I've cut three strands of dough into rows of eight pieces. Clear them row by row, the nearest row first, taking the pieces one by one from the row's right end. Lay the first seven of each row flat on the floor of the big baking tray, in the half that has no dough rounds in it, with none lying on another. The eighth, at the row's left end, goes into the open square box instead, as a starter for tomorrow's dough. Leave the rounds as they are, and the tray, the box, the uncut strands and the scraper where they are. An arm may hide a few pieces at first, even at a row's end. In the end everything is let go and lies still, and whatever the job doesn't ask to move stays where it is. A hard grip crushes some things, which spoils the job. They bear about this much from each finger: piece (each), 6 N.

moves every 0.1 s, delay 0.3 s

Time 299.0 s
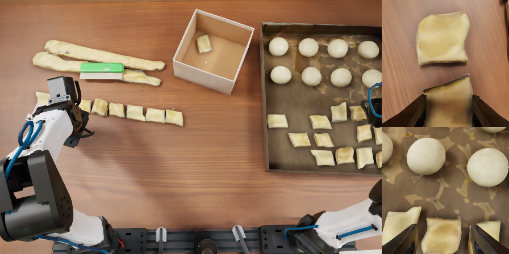C573 R625708329490577564599504512048 L412717316465593514533499594037

L498497501
L498498500
L498498500
L499499501
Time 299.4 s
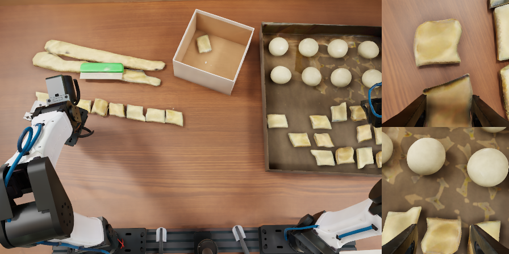C573 R625708329490577564599504512048 L412714317464592517533496594037

hold
hold
hold
L508498500501503500500
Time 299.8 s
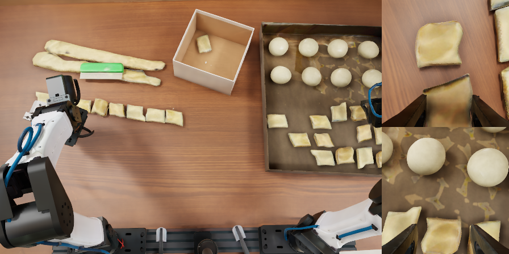C573 R625708329490577564599504512048 L411714317463591517533496594037

L516497499501506500500
L527497497500512500500
L534500491498516499500
L540504486496520499500
L542505485495523499500
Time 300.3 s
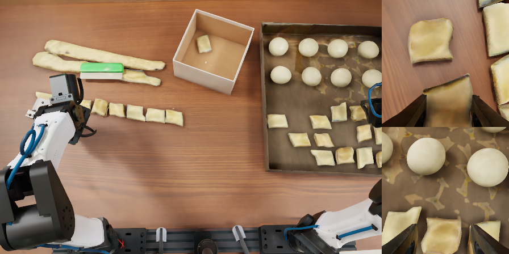C573 R625708329490577564599504512048 L415711318463591521537494593037

L544505486495525499500
L544506486495525499500
L544507485495526499500
L544507485494526499500
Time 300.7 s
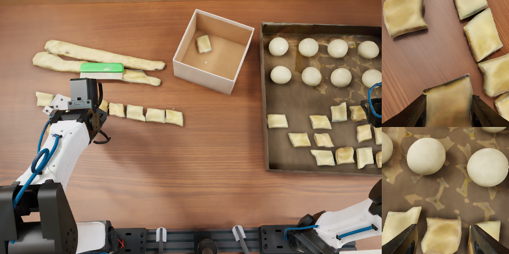C573 R625708329490577564599504512048 L427708318467590529554493584037

L544507485494526499500
L544507485494526499500
L543507484495525499500
L543507484495525500500
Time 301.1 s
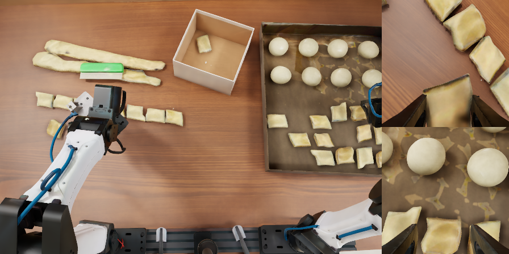C573 R625708329490577564599504512048 L442707316475590536574494567037

L542507484494525500500
L542507485494526501500
L542505487495526500500
L543503489496526500500
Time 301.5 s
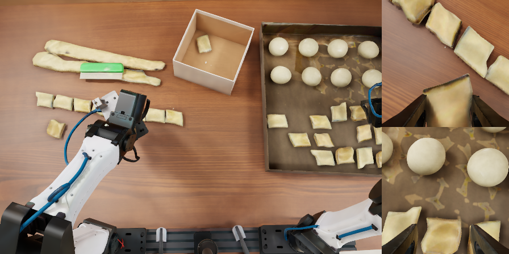C573 R625708329490577564599504512048 L457705314484590541589495545036

L544501491496526500500
L545499494497526500500
L546500495497526500500
L545502494496526500500
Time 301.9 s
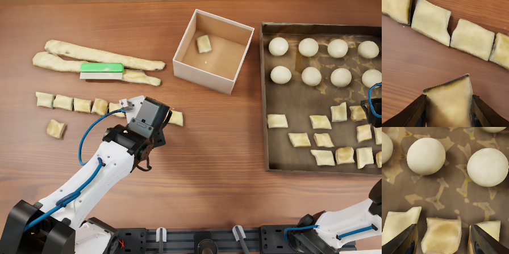C573 R625708329490577564599504512048 L470705310493591541598497521036

L546503493496527501500
L546502493496527501500
L546502492496527501500
L546503492496527501500
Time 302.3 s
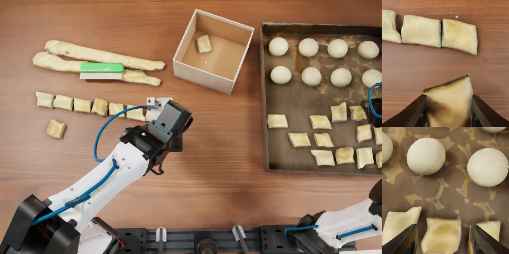C573 R625708329490577564599504512048 L484703308504591542600498496036

L546503492496527501500
L546503491496528501500
L546503491496528501500
L546503491496528501500
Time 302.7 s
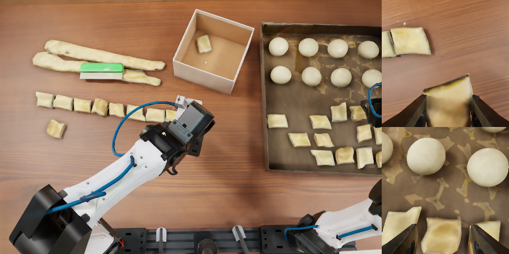C573 R625708329490577564599504512048 L499701306513591539596499471036

L547504491496528501500
L547504490497528501500
L547504490497529501500
L546504489497529501500
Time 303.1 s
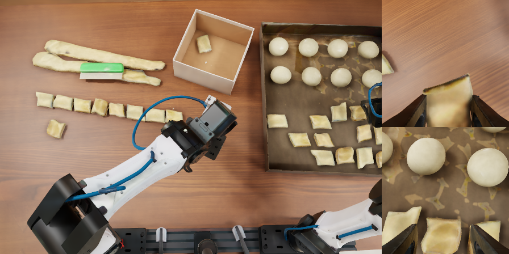C573 R625708329490577564599504512048 L513699305522591534585499448036

L546505489497529501500
L546505489497529501500
L547506489497529501500
L547507489497529501500
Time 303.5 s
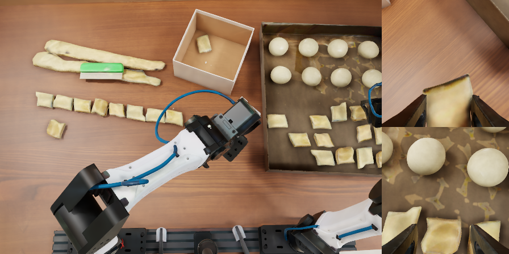C573 R625708329490577564599504512048 L526698303529592528569501428036

L547509489497529501500
L547511488496529501500
L548512488496530500500
L548512488497530500500
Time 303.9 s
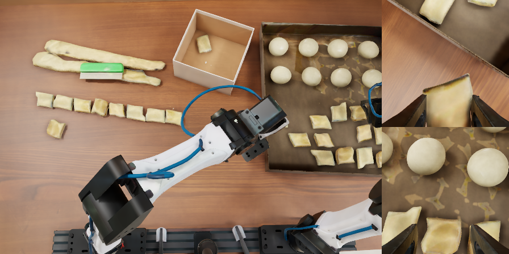C573 R625708329490577564599504512048 L540696301533592520548502412036

L547513488497530499500
L546516487497530499500
L544524487497528499500
L541532488497527500500
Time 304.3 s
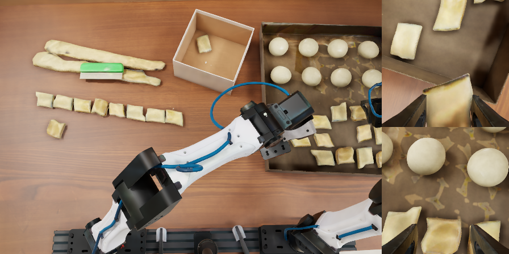C573 R625708329490577564599504512048 L554697299535593510524502403036

L537536487496524500500
L534537488496521500500
L528534489496517499500
L524531490496513499500
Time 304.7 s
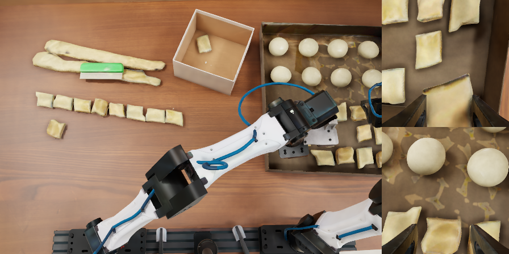C573 R625708329490577564599504512048 L567700297536593502500502400036

L520528491496509498500
L520527492496507497500
L509530489495505500500
L500532487494504502500
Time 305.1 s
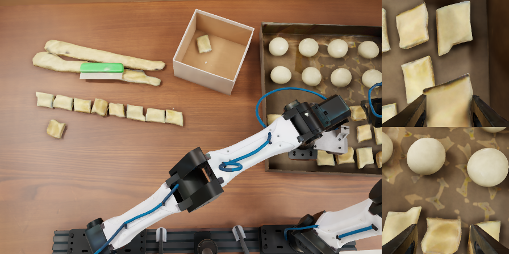C573 R625708329490577564599504512048 L576707296536593497486502401036

L494534485493504504500
L491527484493504505500
L496513487495504501500
L499507490495503499500
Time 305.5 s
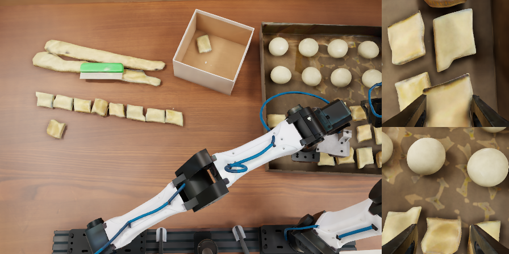C573 R625708329490577564599504512048 L577717295533594495484500401036

L501505491496503498500
L505500493497503496500
L505500493497503496500
L504500493497503496500
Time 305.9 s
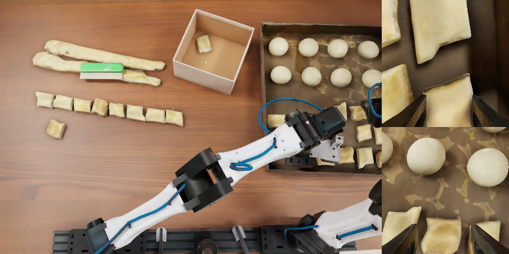C573 R625708329490577564599504512048 L576721293531595494484499401036

L505499494497503496500
L506497495497503496500
L506497495497503496500
L506497495497503496500
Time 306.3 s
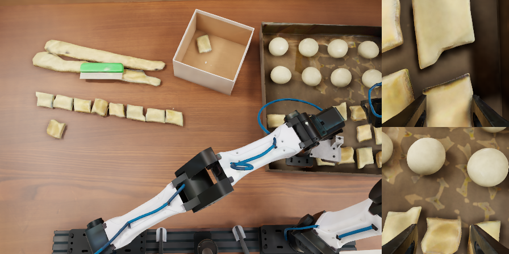C573 R625708329490577564599504512048 L577721294532594495484500401036

L505497495497503496500
L505498495497503496500
L505498494497503497500
L502499494497503498500
L501499496498502499500
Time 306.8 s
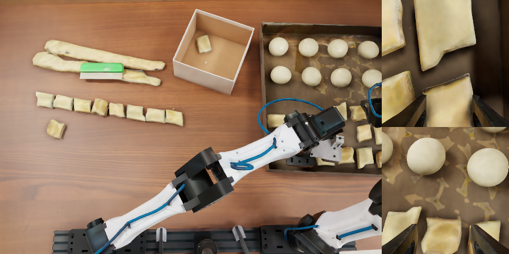C573 R625708329490577564599504512048 L577721294534594495484500401036

L500500497
hold
hold
hold
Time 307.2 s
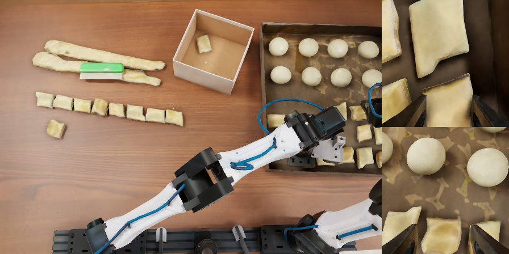C573 R625708329490577564599504512048 L578720293536593492482499402036

hold
hold
hold
hold
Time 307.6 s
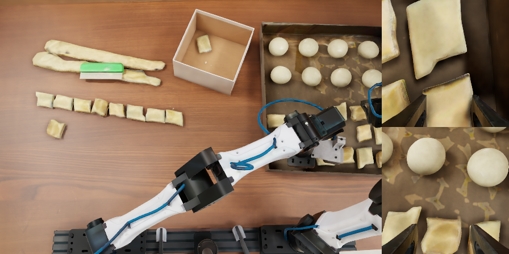C573 R625708329490577564599504512048 L578721292536593491481498402036

hold
L500498501500500500509
L500498501500500500509
L501492501501500499505
L502486502501500498500
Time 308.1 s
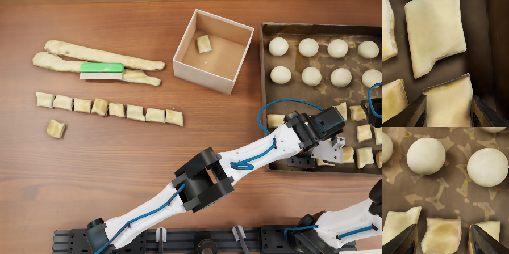C573 R625708329490577564599504512048 L578721292535593491481498402038

L502478502502500497500
L502471502502500496500
L502466502502500495500
L501466501502500496500
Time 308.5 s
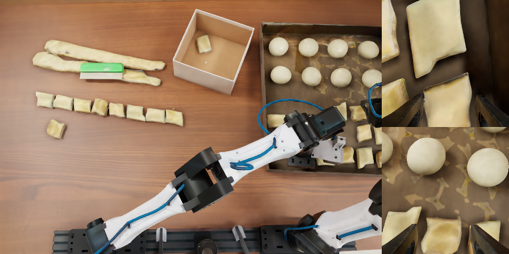C573 R625708329490577564599504512048 L578720292536593491481498402045

L496470501501499498500
L494473502
L493473503501497498500
L491473506501495497500
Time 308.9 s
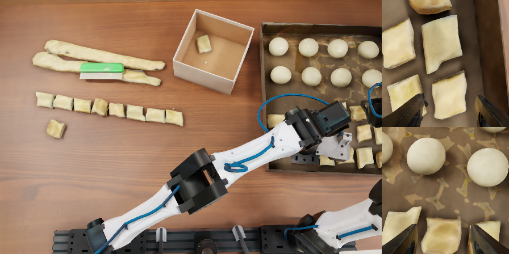C573 R625708329490577564599504512048 L578710293540592493481501402045

L485473507501492498500
L480478508500489500500
L474487510500485502500
L469492513500482502500
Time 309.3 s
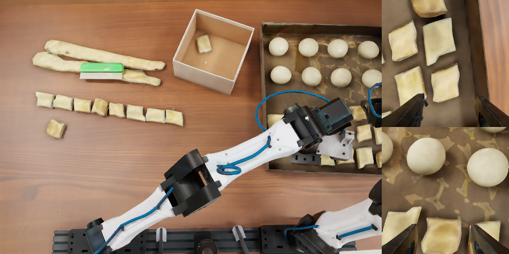C573 R625708329490577564599504512048 L576701291541591494482502402045

L461499516500478502500
L456504516499475502500
L453508516499473503500
L452510516499472504500
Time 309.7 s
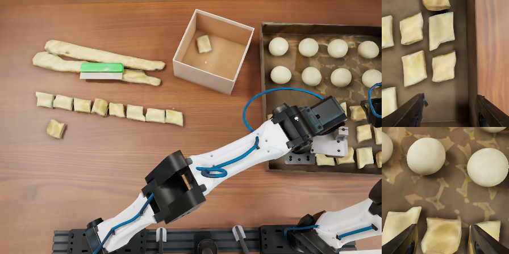C573 R625708329490577564599504512048 L569695291543590499492502400045

L452511516499472504500
L452511516499472503500
L452510516499471502500
L452510516499471502500
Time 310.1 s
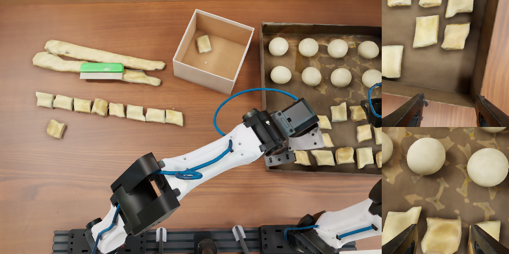C573 R625708329490577564599504512048 L555695293542591508514502401045

L452510516500471503500
L452510516500471503500
L462509514500477503500
L461509515500476502500
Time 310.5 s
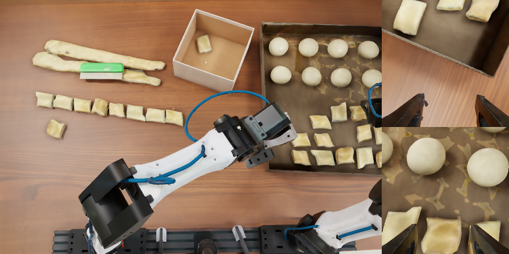C573 R625708329490577564599504512048 L541696296538591516538501407045

L458510515500475502500
L461511513500477502500
L460509514500477502500
L457510513500476502500
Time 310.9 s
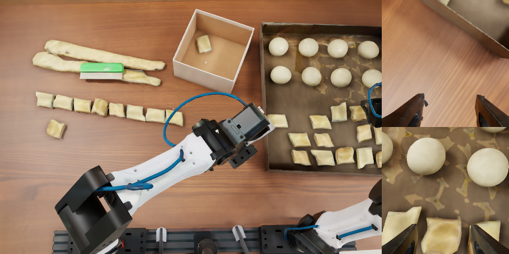C573 R625708329490577564599504512048 L529697298533591524556501417045

L461510512500478503500
L460509513500477503500
L457510513500475502500
L459511512500477502500
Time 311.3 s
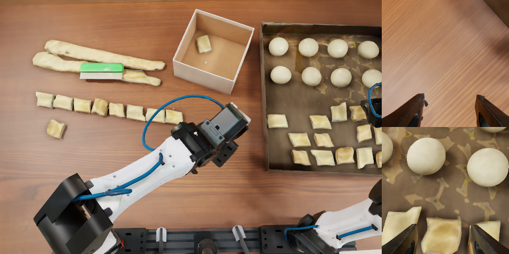C573 R625708329490577564599504512048 L517698300528592529572500430045

L458510512500477502500
L456510511500476503500
L460510510500478503500
L459509510500477503500
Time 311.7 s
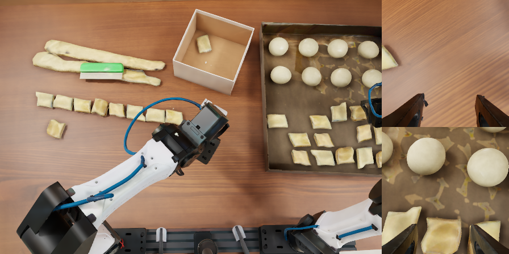C573 R625708329490577564599504512048 L506699302522592533584500446045

L455511510500476503500
L458510509500478503500
L457510508499478503500
L455510508499476503500
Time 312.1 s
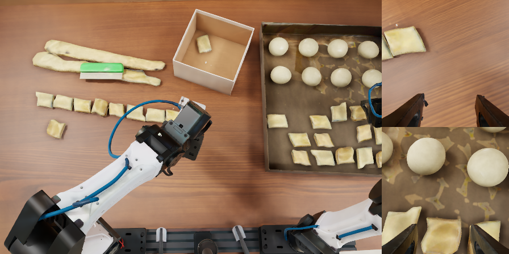C573 R625708329490577564599504512048 L495700305515592537593499463045

L458510507499479503500
L456511506499478504500
L453511506498477504500
L458511505498479504500
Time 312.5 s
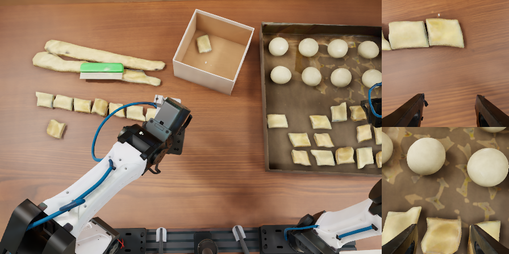C573 R625708329490577564599504512048 L483701307508592539599499483045

L457511504498478504500
L454511503498477503500
L457510503498479503500
L456510503498479503500
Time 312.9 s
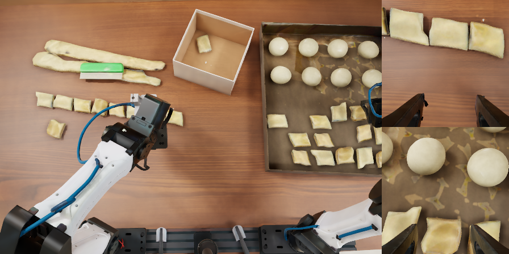C573 R625708329490577564599504512048 L472702310500592540600499503045

L454511503498478503500
L458510502498480504500
L458510502498479503524
L455511503498477503524
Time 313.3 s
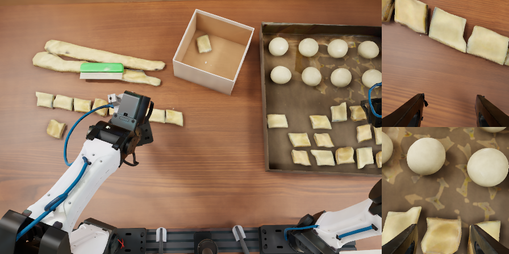C573 R625708329490577564599504512048 L460704312493592538597498523045

L462511502498481503512
L462513502497481503500
L458515502496479503500
L451516503495476503500
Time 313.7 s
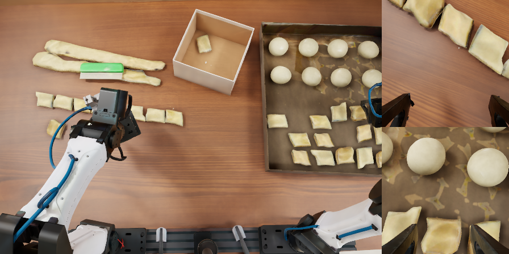C573 R625708329490577564599504512048 L448704313486592537591497542068

L449513505496475503500
L449509508498475502500
L449506512499475503500
L449506512499475503500
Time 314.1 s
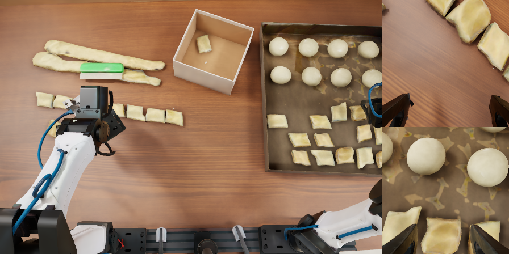C573 R625708329490577564599504512048 L436707313479593530581499559069

L449507511499475503500
L449507510499475502500
L453507509499477502500
L462507507499482503500
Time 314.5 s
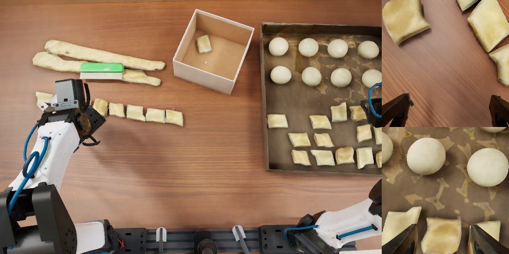C573 R625708329490577564599504512048 L421709315473593523565499576069

L468509505498485503500
L471510504498488503500
L472509505498489503500
L475509504498490503500
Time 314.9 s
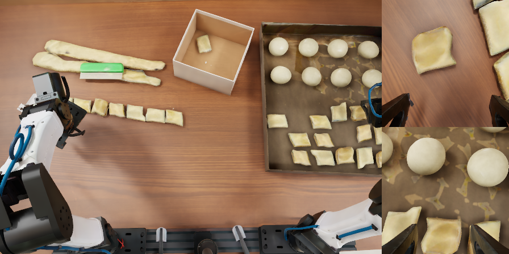C573 R625708329490577564599504512048 L410710317469593518549499587069

L480508504498492503500
L481508503498493503500
L481508503498494503500
L480508504498494503500
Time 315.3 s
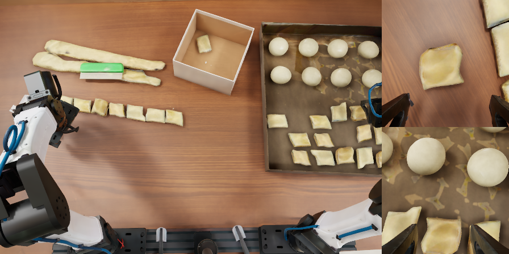C573 R625708329490577564599504512048 L405712318468593516542499591069

L480509503497495502500
L481509503497495502500
L483508503497496502500
L487507503498497502500
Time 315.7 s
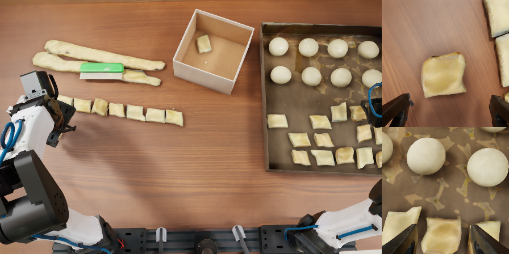C573 R625708329490577564599504512048 L402712319468593516540498592069

L488507503498497502500
L489507502497497502500
L490507502497498502500
L490507502497498502500
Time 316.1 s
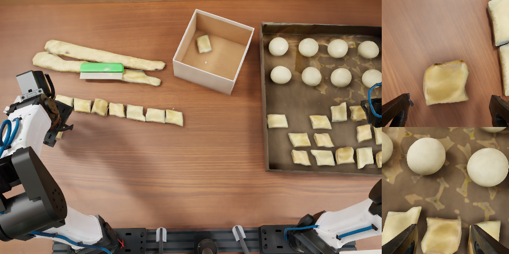C573 R625708329490577564599504512048 L400713319467593515538498593069

L491506500497498502500
L493503500499498502500
L496500500
hold
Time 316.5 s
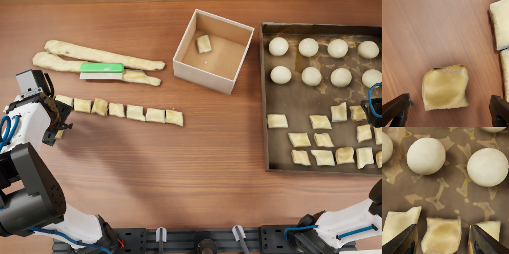C573 R625708329490577564599504512048 L399714319467593513537500593069

hold
hold
hold
L501512496498501499500
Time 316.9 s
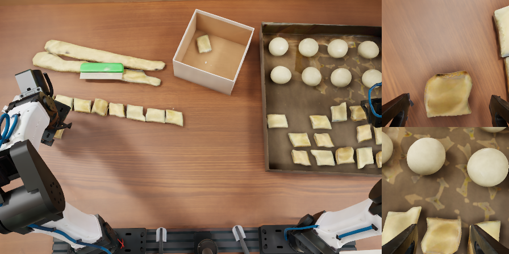C573 R625708329490577564599504512048 L398715319465593512536501593069

L502523493497503499500
L503529490496503498500
L507531485494504497500
L508526485494503497495
L508520487495503497495
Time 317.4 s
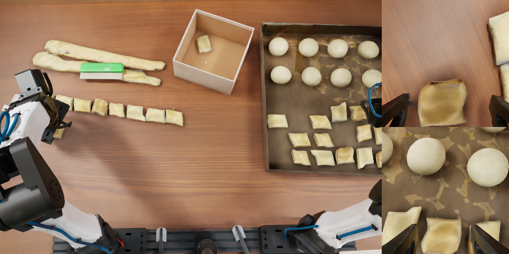C573 R625708329490577564599504512048 L396716321464592515536499593069

L506511492498502498495
L504504497499502499495
L505504495499502499495
L505504494498502498495
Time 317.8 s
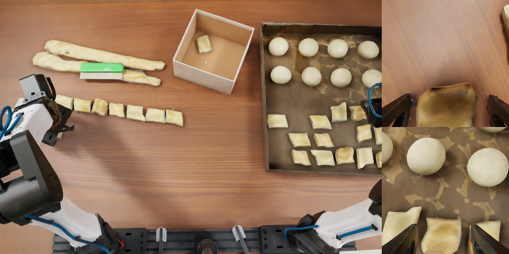C573 R625708329490577564599504512048 L396721320464592514538501593064

L505504494498502498495
L505504494498502498495
L505504494498502498495
L505504494498501498495
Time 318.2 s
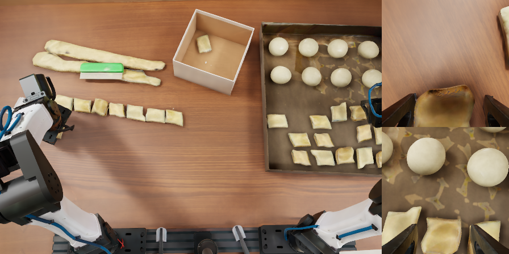C573 R625708329490577564599504512048 L396721321464592514538500593056

L505504494498501498495
L505504494499501498495
L505504495499501498495
L504502497499501499495
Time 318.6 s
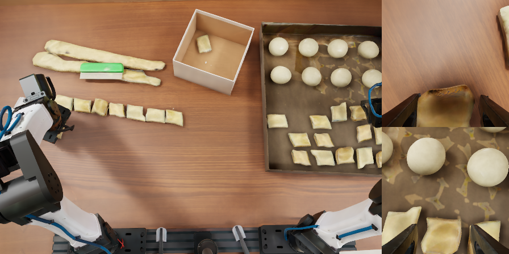C573 R625708329490577564599504512048 L396721321464592514538500592050

L502501498
L502501498
L502501498
L502501498
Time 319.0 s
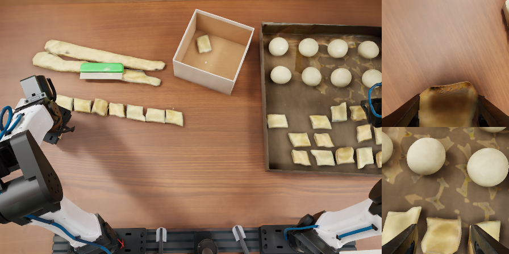C573 R625708329490577564599504512048 L397722320465593514539501592044

L502494499501500500500
L501487500503500501500
L499475503506500502500
L497465506508500503500
L495469509508499504500
L495479509506499503500
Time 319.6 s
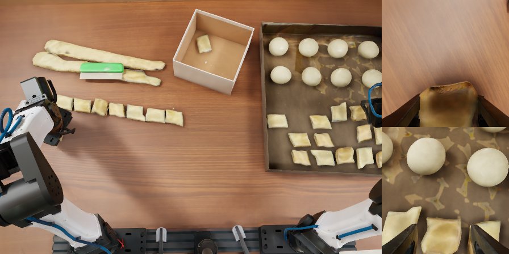C573 R625708329490577564599504512048 L398722318466593513539501592044

L496489507503499502500
L496491507503499502500
L495490508503499502500
L495490508504499502500
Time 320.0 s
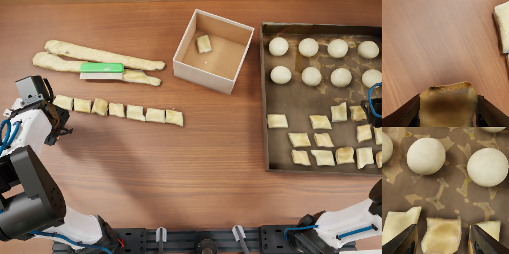C573 R625708329490577564599504512048 L398716318465592517540498592044

L495490508504499502500
L495490508503499502500
L496491507503499502500
L496492507503499502500
L497495504
L497497503
